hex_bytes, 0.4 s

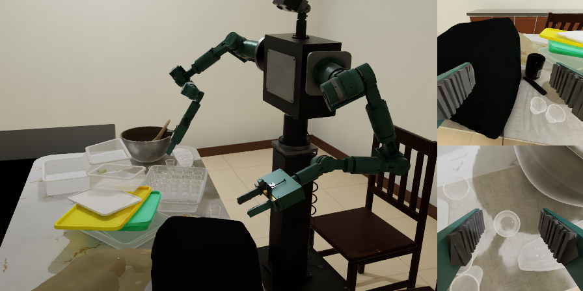R -229 791 2117, -49 87 5, 8 -1 100, 58. L 87 683 1327, -89 34 -31, -33 0 94, 80. Camera 888, 0 34 94, 100 0 0

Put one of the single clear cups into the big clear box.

7C38148557FC7F87FE470800800800800800800003
